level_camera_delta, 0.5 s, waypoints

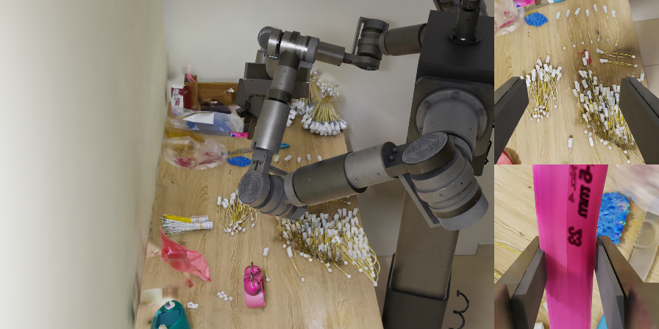R 3 1251 1942, -20 95 -26, -52 12 85, 22. L 80 937 1605, 7 82 57, 99 0 -13, 47. Camera 1361, 0 58 82, 100 0 0

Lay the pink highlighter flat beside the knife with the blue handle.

R535549616522538482490 L500500500500500501501
